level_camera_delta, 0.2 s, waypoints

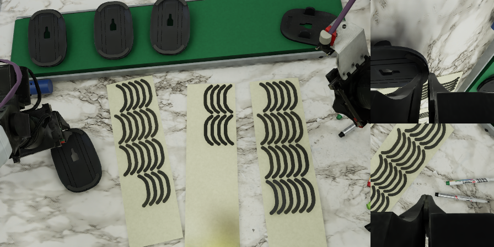R 197 713 324, -44 77 46, 73 0 68, 0. L -318 792 321, -12 95 29, -27 -32 91, 9. Camera 852, -9 92 38, 100 9 0

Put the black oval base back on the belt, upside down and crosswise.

L502458498501504501501
